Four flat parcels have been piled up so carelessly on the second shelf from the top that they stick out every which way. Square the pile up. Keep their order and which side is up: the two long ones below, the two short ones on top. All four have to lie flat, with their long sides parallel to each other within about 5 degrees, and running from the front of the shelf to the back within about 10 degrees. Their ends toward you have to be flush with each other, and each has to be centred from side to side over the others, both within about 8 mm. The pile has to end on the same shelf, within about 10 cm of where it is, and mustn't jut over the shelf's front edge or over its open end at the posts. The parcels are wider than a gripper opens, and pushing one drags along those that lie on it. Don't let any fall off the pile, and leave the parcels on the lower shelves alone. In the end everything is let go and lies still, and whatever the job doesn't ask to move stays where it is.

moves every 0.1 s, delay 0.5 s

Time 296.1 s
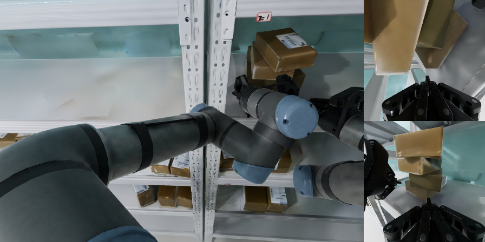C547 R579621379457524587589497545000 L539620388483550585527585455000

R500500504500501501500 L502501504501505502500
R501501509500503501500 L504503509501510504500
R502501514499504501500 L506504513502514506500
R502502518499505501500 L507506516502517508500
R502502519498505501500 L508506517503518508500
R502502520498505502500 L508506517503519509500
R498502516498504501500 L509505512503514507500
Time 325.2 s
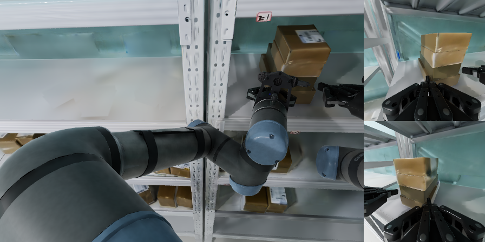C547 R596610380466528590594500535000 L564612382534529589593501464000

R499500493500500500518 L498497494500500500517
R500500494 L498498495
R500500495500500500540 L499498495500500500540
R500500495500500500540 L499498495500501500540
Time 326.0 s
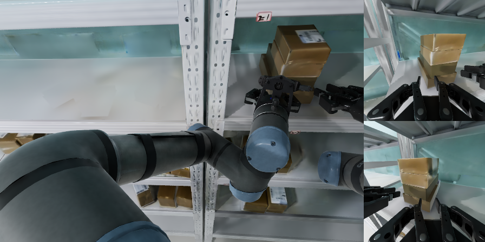C547 R596610376466527590594500535043 L564612378534528590593500464043

R499500495 L499498495
R500500495 L499498496
R500499495 L499498496
R500499495 L499497496
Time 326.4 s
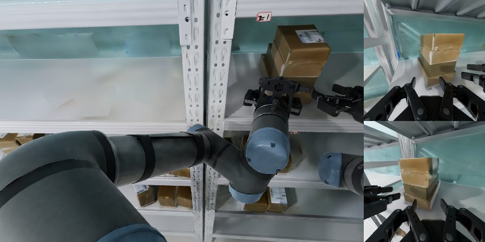C547 R596610376466527590594500535076 L564612378534529589593500464077

R500499496 L499497497
R499500497 L499497497
R499500498 L499497498
L499497499
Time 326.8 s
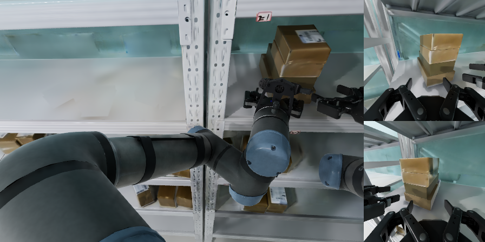C547 R596610375466527590594500535087 L564612376535528590593500464087

L499498499
L499498500
hold
hold
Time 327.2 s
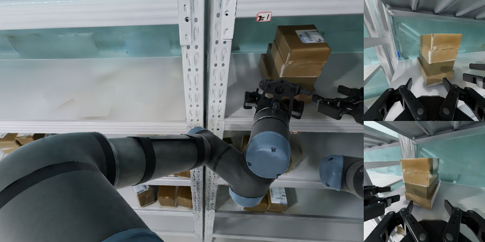C547 R596610374466527590594500535087 L564612376535528590593500464087

hold
hold
hold
hold
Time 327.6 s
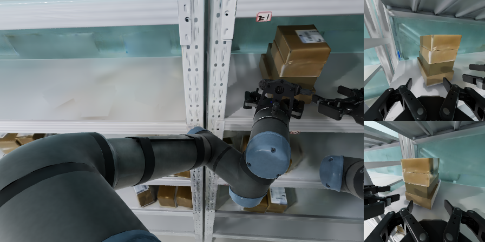C547 R596610373466527590594500535087 L564611376535528590593500464087

hold
hold
hold
hold
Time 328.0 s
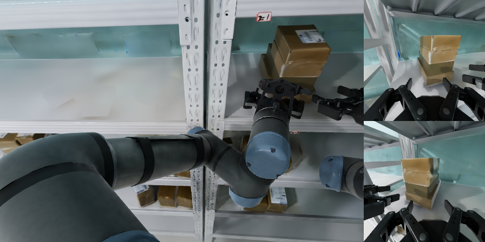C547 R596610373466527590594500535087 L564611376535528590593500464087

hold
hold
hold
hold
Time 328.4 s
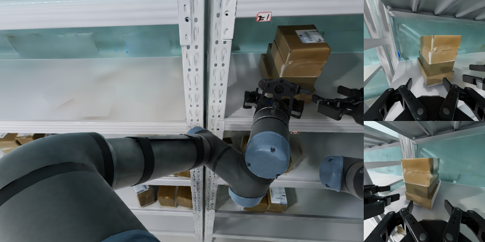C547 R596610373466527590594500535087 L564611376535528590593500464087

hold
hold
hold
hold
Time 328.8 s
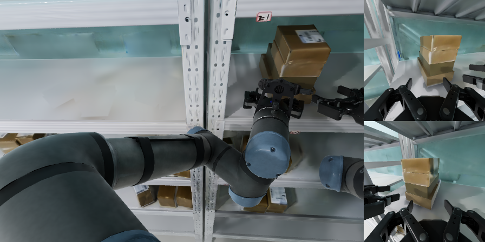C547 R596610374466527590594500535087 L564611376535528590593500464087

done
